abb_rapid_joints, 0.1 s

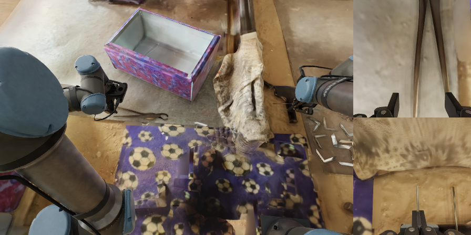R joints -92 -110 -115 -47 103 -94, 508 -435 79, -1 26 -97, 100 2 -1, 2. L joints -72 -109 -126 -31 90 114, 496 364 41, 4 0 -100, -99 11 -4, 60. Camera 73 3 806, 44 8 -89, 9 -100 -4
T_ROB_R: MoveAbsJ [-92.2,-109.6,-115.4,-46.9,103.4,-93.8], vmax, fine, tool0;
T_ROB_R: g_MoveTo 2.2;
T_ROB_L: MoveAbsJ [-71.9,-109.2,-125.9,-31.4,90.0,114.1], vmax, fine, tool0;
T_ROB_L: g_MoveTo 59.7;

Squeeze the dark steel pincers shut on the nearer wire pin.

T_ROB_R: MoveAbsJ [-92.2,-109.3,-115.4,-47.1,103.4,-93.9], vmax, fine, tool0;
T_ROB_R: g_MoveTo 0.2;
T_ROB_L: MoveAbsJ [-71.9,-108.9,-126.0,-31.5,90.1,114.1], vmax, fine, tool0;
T_ROB_L: g_MoveTo 59.6;
